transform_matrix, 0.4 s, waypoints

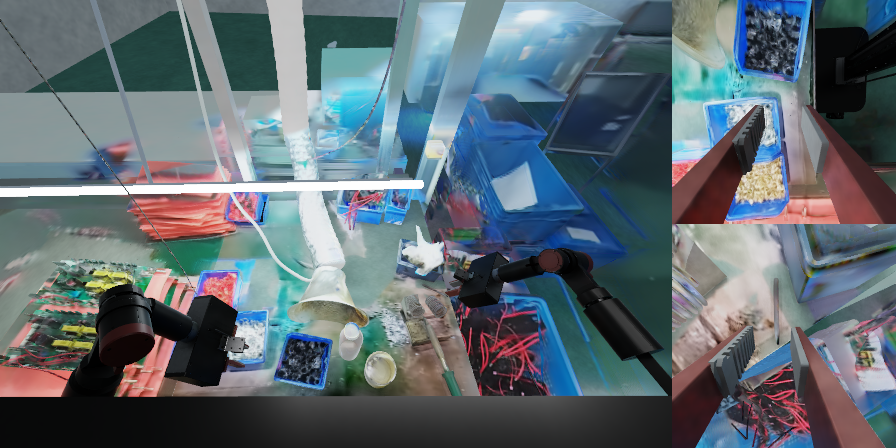R 481 -352 60, 23 36 -90, 84 -54 0, 29. L 269 208 170, -1 -31 -95, -100 3 -1, 30. Base. Camera 109 -3 817, 64 0 -77, 0 -100 0
right matrix: 0.491 0.840 0.230 0.481 0.760 -0.542 0.359 -0.352 0.427 -0.001 -0.904 0.060; gripper: 0.029
left matrix: -0.035 -0.999 -0.006 0.269 -0.949 0.035 -0.313 0.208 0.313 -0.006 -0.950 0.170; gripper: 0.030
base: 0.000 0.000 0.000

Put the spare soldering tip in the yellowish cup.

right matrix: 0.460 0.862 0.212 0.487 0.781 -0.507 0.366 -0.344 0.423 -0.003 -0.906 0.022; gripper: 0.028
left matrix: -0.035 -0.999 -0.005 0.269 -0.949 0.035 -0.314 0.208 0.314 -0.007 -0.949 0.170
